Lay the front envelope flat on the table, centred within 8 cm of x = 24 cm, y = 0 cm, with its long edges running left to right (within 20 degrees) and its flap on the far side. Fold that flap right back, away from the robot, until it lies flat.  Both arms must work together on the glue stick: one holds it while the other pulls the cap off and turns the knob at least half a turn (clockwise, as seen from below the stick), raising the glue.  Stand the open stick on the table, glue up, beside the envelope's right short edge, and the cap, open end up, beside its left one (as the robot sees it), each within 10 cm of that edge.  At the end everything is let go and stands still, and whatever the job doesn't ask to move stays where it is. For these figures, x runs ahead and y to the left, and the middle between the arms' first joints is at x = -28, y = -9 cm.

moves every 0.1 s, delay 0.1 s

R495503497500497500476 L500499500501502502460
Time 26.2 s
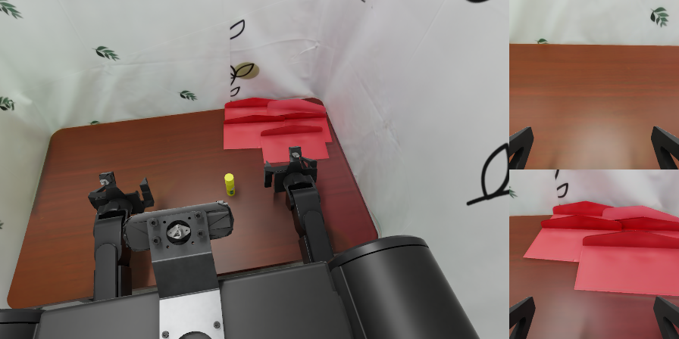C557 R519681374481537591598504519099e553679258 L409682355483537591598499519099e422679235

R492504494501495499476 L501496503503504504460
R480512484501488499487 L499494503507509511465
R471521474501482499500 L500493504509513517485
R471528471500480497500 L499500501507514518500
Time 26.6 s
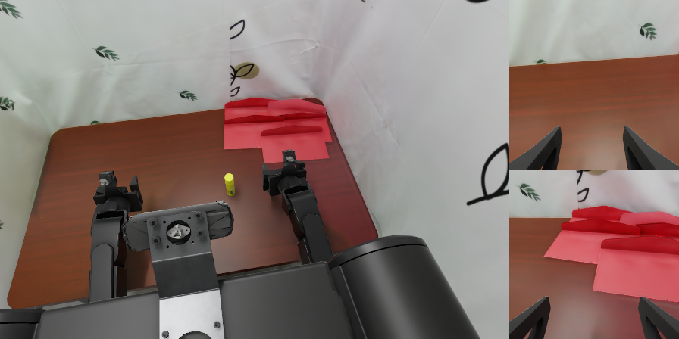C557 R513680372472533590596505528074e554679257 L409677357486527595599505513051e418678235

R473530472499480497500 L500502501507514517500
R472527473500480497500 L499501502507513517500
R472527473500481497500 L499501502507513517500
R477526476500484497500 L499499504507514517500
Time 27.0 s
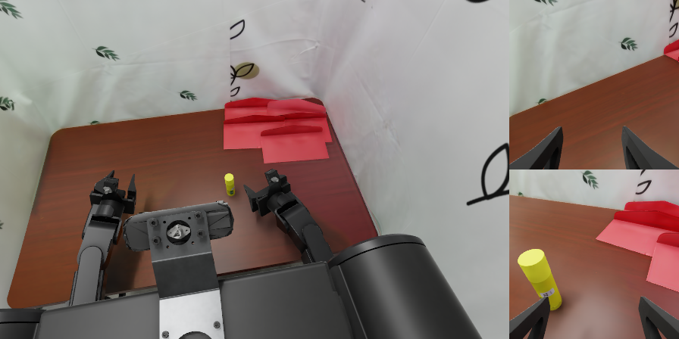C557 R497688360444529578582503557074e562676255 L409673358502509600594535495049e403673233

R483523480499487497500 L498499504507514517500
R492518487499491497500 L497495507509513518500
R497513493500495497500 L497494507509513518500
R502509498500498497500 L498496506507511514500
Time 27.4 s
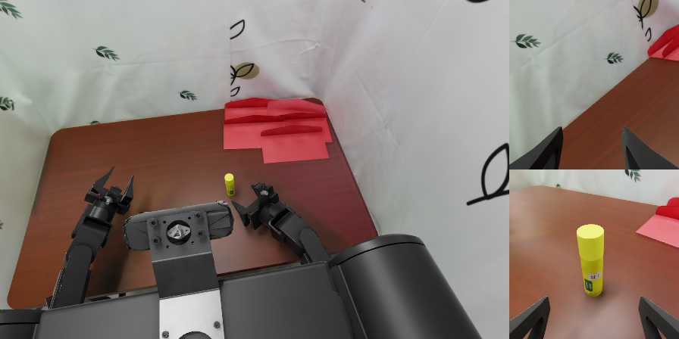C557 R489694353433528568572503570074e565675257 L410672358518500598581556485049e392668233

R503506499500499497500 L496498505505508511500
R505505501 L497500505503505507500
R505504501 L498501505501503505500
R505504501 L498500504501502503500
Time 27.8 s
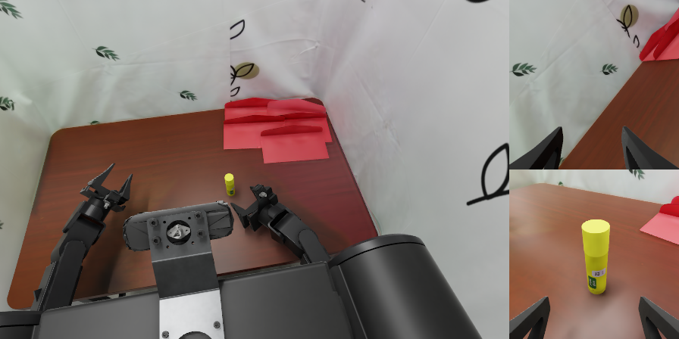C557 R488695352432529567571503571074e566675257 L410670359532495595568571480049e385664236

R505505500 L498499503
R504504500 L498500503
R502502500 L498501503
L498501503
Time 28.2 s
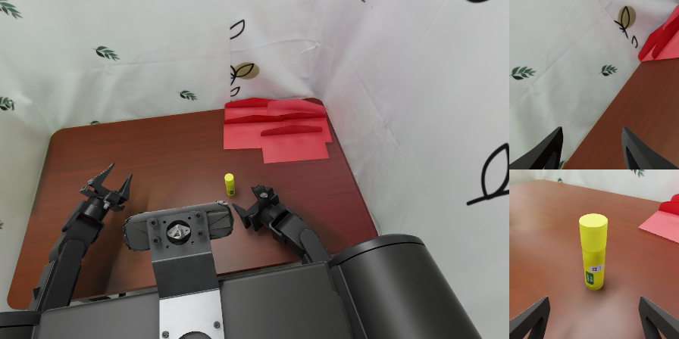C557 R489696352432530567570501571074e566675257 L410670359534495594566572480049e384664237

L498501503
L499500502
hold
hold
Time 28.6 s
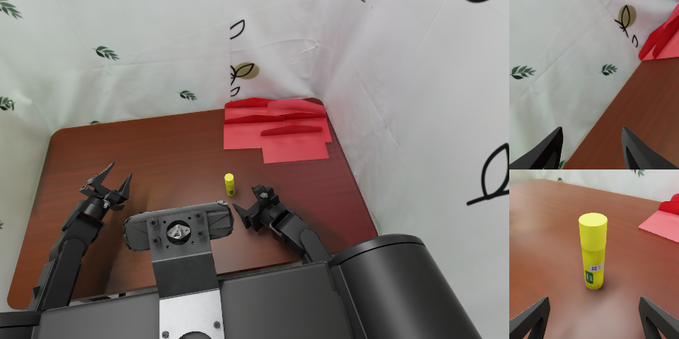C557 R489696352432530567570501571074e567675257 L409670359534495594566572480049e384663238

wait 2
R495502505 L500498501501502502500
R490503510 L500497501503504505500
R481504518 L498496502505506509500
R474501525 L498496502506508511500
R471500522500500503500 L498497503506508512500
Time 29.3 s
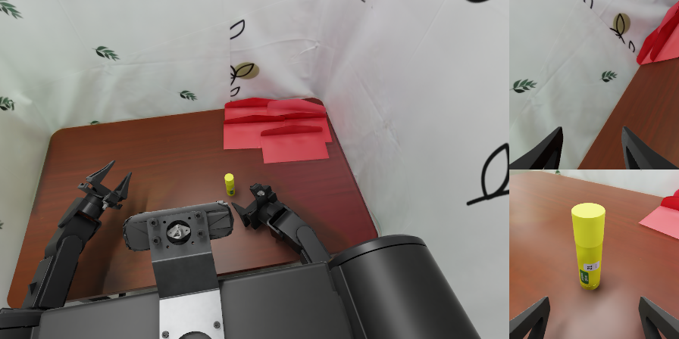C557 R487699356433532567570499571074e565676261 L410668360541493591558579480049e381661240

R474501517499500503500 L497496503506508511500
R483501511 L499496503506508511500
R486499508 L498497503506508512500
R489497504500500502464 L499498502503505506500
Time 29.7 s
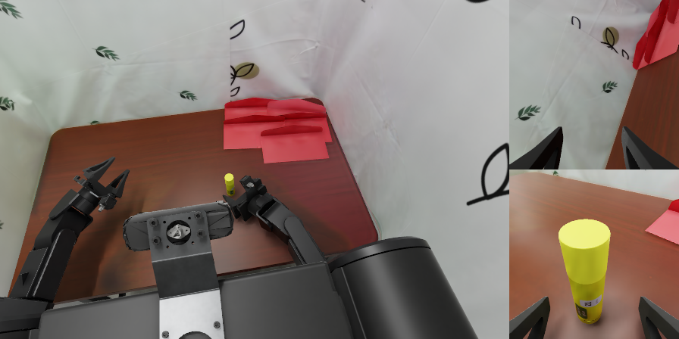C557 R481701362433532566570500571074e559677268 L410666360554492584541590482049e376658243

R490496503501500502464 L498501501
R492494502501500503477 L500503499
R492494502 L501503499
R492494502 L501503499
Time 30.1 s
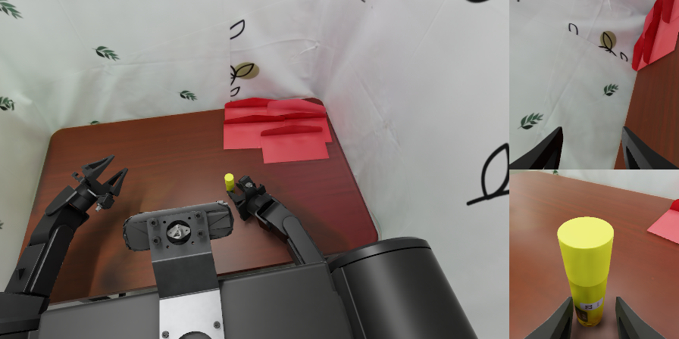C557 R481701362433532566570499571036e559677268 L409665361556493582537591483049e374656245

R492494502 L501502499
R493495502 L501501499
R497497502 L501501499
hold
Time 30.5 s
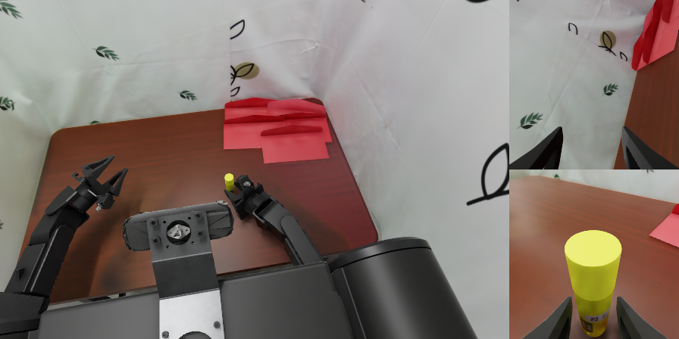C557 R479700362432531567570500571037e557678268 L409665361556493582537591483049e374656245

hold
R500499500500500500463
R500499500500500500463
R500499500500500500477
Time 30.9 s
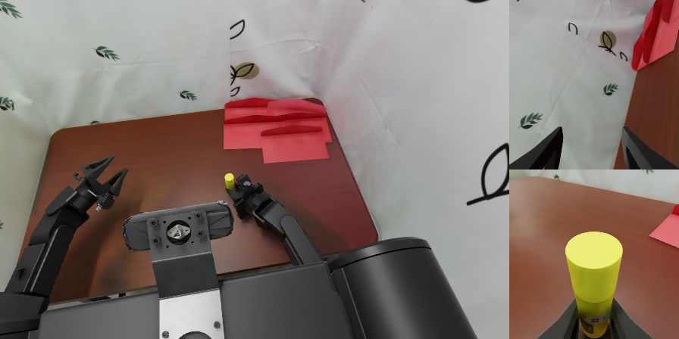C557 R479700363432531567570501571024e557678269 L409665361556493582537591483049e374656245

R500499500500500500477
R500499500500500500477
R500490500 L504499501501502503505
R500482500 L507498503503504506505
R497471501497500502490 L515496507507509512500
R495464503494500504490 L519491513510512516500
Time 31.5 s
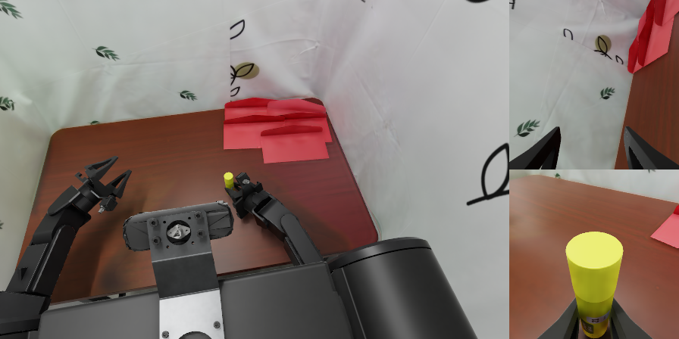C557 R478698362432534565570503572024e557678269 L412666361561494579530594484053e374656247

R489466508489499508490 L519491516511513517500
R485473512483498511490 L519494514511513518500
R484480514480498511490 L519496514509513518500
R485485513478499511490 L521495514509513518500
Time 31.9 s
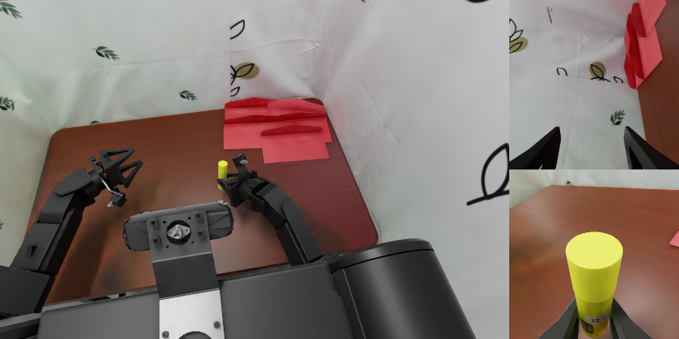C557 R473687363425539553565528571024e551678273 L422663365577500564502600496053e373653258

R486490512477499511490 L521493515511513517500
R485491511477498511490 L521493514511514517500
R485491512477499510490 L523495515510513517500
R484490513477499510490 L524493515510513517500
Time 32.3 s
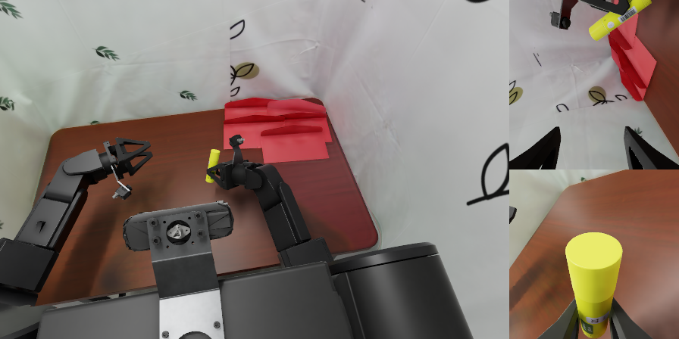C557 R465682366417542535555561557024e542678282 L430661370586514549476596514053e372648270

R483489511477498511490e485493526 L526495515510513516500
R484490512476498511490e490492528 L527498515509513515500
R489495509481497506490 L531508514508512514500
R489497506485498505490 L533514514507510512500
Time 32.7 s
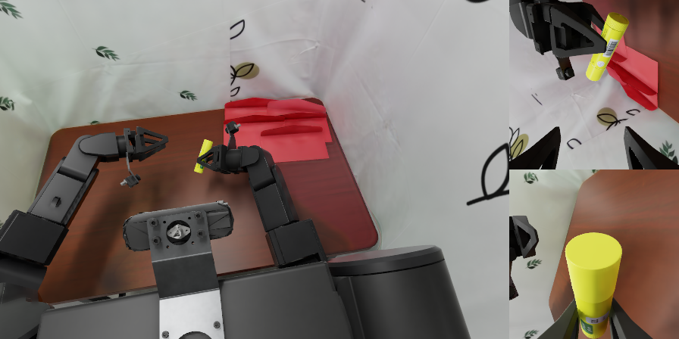C557 R459677370410538520543583535024e535676290 L439660374589528536460586532053e374644282

R490498503489499505490 L530517511504508509500
R496500504493500503490e509495513 L525516509503506507500
R501501503496500501490e518496512 L514511508502503505500
R507508501501499495490 L509507506501502503500
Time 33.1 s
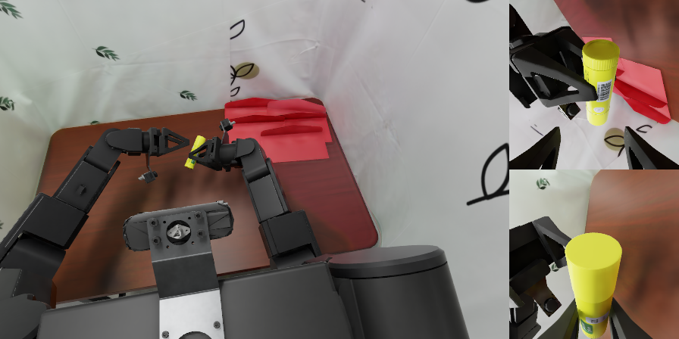C557 R453674371406531511533592521024e531674296 L451666377588539527452576545053e380643292

R510508503500501496490 L504502504
R507506501 L502500503
R506505501 L502499503
R506504501 L502499503
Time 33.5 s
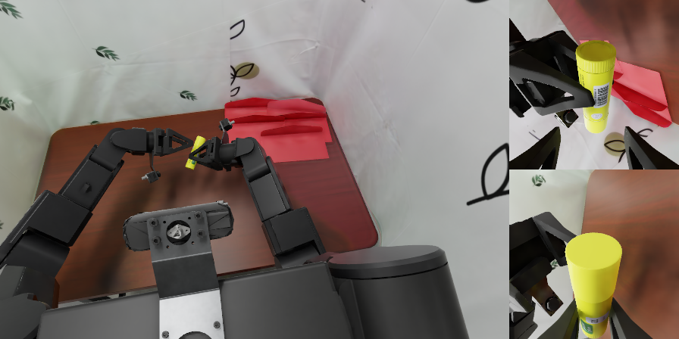C557 R454675371406533511535591521024e534674297 L452667378587541526451574546053e382643293

R504503501 L502499502
R502502500 L502498502
L501499502
hold
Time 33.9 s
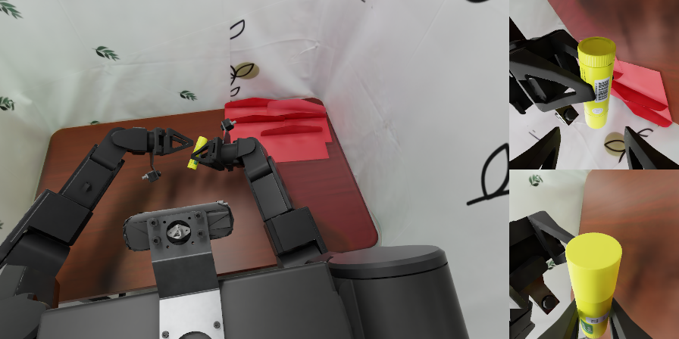C557 R455675372407534512536591521024e535674297 L453667378587541526451574546053e382643294

hold
hold
hold
L504502501
L508504503
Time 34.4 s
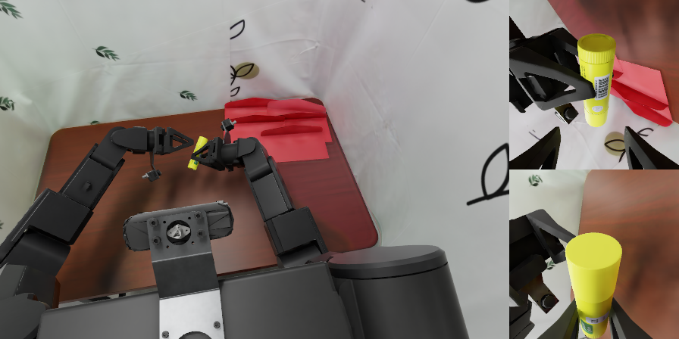C557 R455675372407535512536591521024e535674297 L453667379587541526451574546053e382643294

L515507505
Re509498504 L519509508
Re510498505 L517508507
L513507506
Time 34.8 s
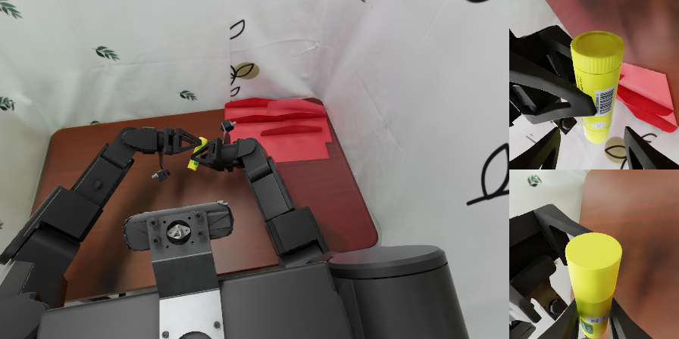C557 R455676371407535511537591521024e536674298 L459670381587541526451574546053e386644297

R499497502 L506505504
R497496502 L503503503
R497496501 L501501502500499500484
R498497501 L500500501501500500484
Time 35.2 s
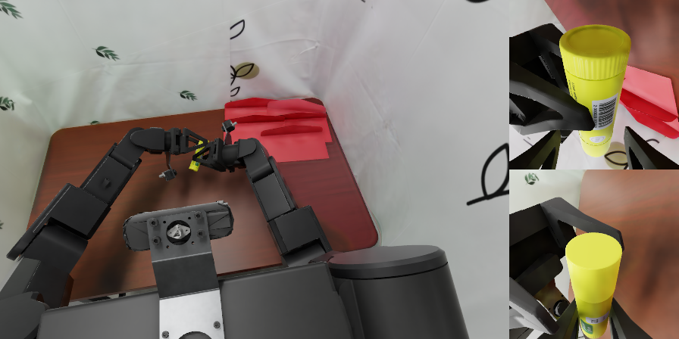C557 R456677372407536511537590521024e538673298 L462672382587541526451574546049e389645299

R498498500 L500499500500500500492
R498499499
hold
hold
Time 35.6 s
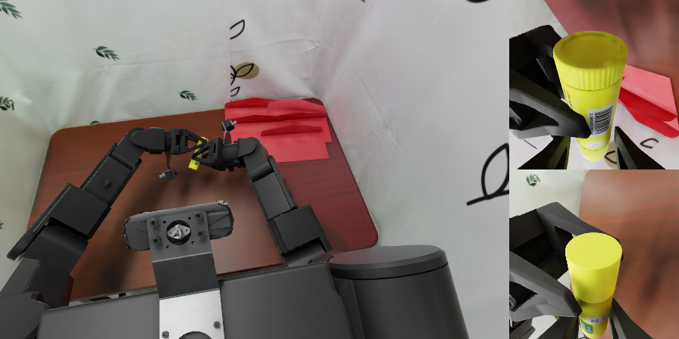C557 R455676372407535512537590521024e538673299 L462672383587541527451574546036e389645299

hold
hold
L500499500501500500463
L500499500500500500463
L500499499500500499477
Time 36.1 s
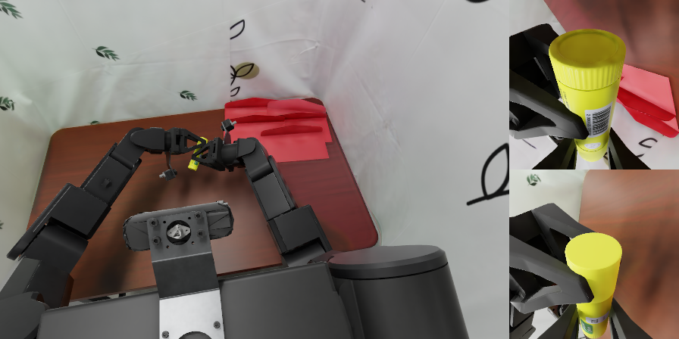C557 R455676372407535511537591521024e538673299 L461672383587541527451574545024e389645299

L500500500501500500477
L500500500500500500477
L502497506
L504495512
R500500500501500501490e508498503 L507492517
Re509498503 L507490520
R498504494500497499490 L505493516
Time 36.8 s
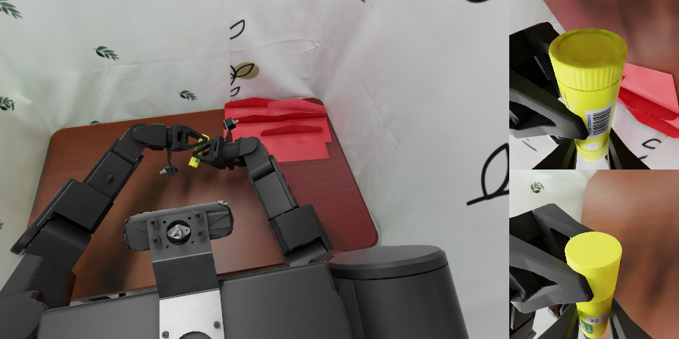C557 R457675374407534515536591521024e539673299 L463671385587542525451574547024e391644302

R494503492500496502490 L502493516500499497490
R492503489501494505490 L501493516499499496490
R493505489500495503490 L502494516499498497490
R493504489501495504490 L501492516499498497490
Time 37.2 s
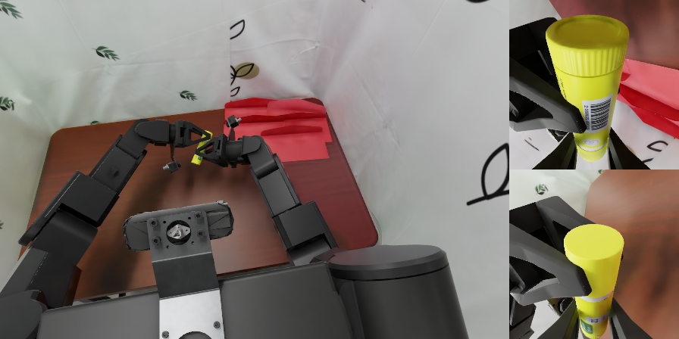C557 R457675374406531513533591524024e541672301 L465670389589540524454575547023e394642305

R496502495502497508490 L500498509498500496490
R499506497500497508490 L499502508497500495490
R501509499499498508490 L498501508497500495490
R501507500500498508490 L498500509497499495490
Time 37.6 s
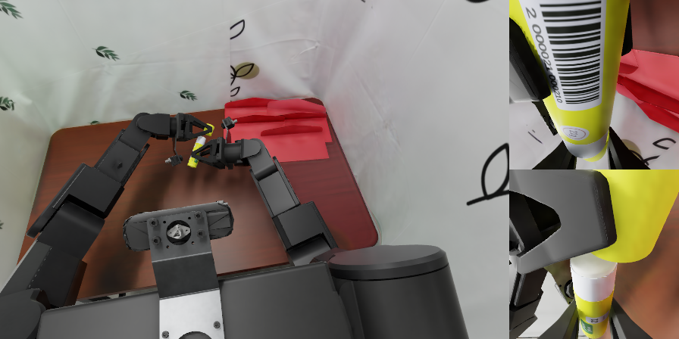C557 R455673372402520507522593531024e541672301 L466668391591535522459578547023e397641309

R501507500500498508490e501499502 L498500509497499495490
R500505500500499507490e501499503 L498500507497500496490
R501508500500499504490 L499500507497500497490
R501505501 L498500506498499498490
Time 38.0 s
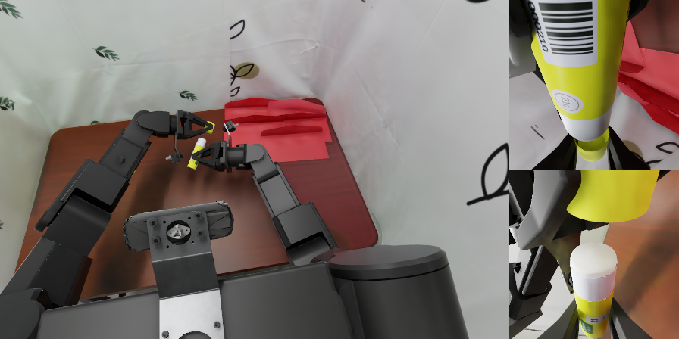C557 R455674371400509504510594533024e541672301 L466667393593530519464581546023e400640311

R501504502 L498501504
R500500502 L498501502
R500499502 L498501502
R500499502 L498501501
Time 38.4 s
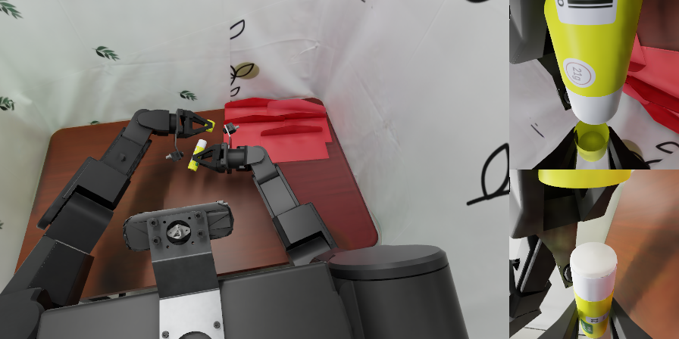C557 R455675371400508504509594532024e541672301 L466667394594530519465582545024e401639312

hold
hold
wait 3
L494499499
L488497497
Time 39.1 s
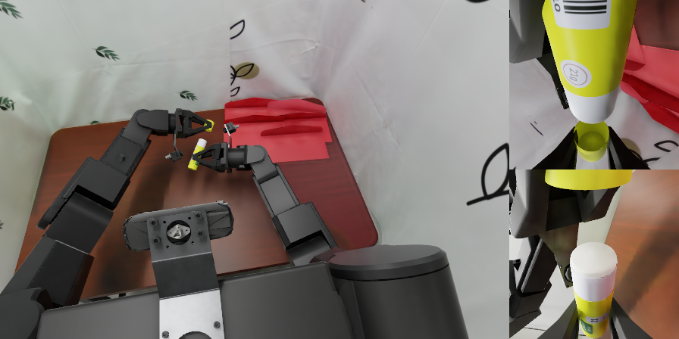C557 R455675371400508504509594533024e541672301 L466667394594529519465582545024e400639312

L472494495500498499490
L456490492499497499490
L453497490493492495490
L463506487488488490490
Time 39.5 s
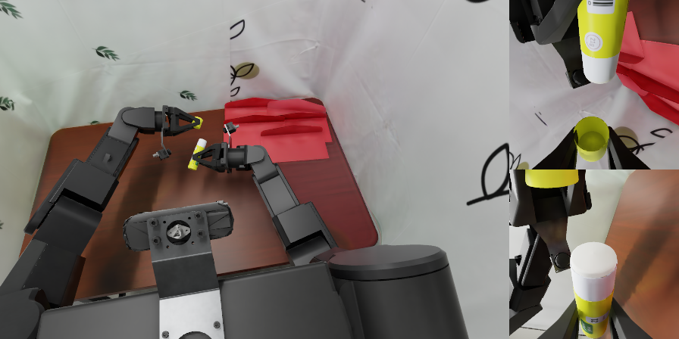C557 R455675371400508504509594533024e541672301 L455662394594526522467585541024e395640308

L476515483484486485490
L479517483481484482490
L477516484480483482490
L477514485481482482490
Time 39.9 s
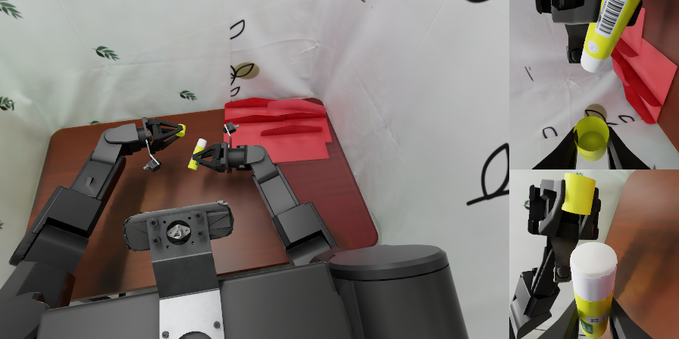C557 R455675371400508504509594533024e541672301 L445668390591511539484598509024e388648295

Re503498503 L478512485482482483490
R499500501499500501490e503498504 L479512484482483483490
R496500501498500503490 L478511484482483482490
R497501504497501504490 L477512485481482482490
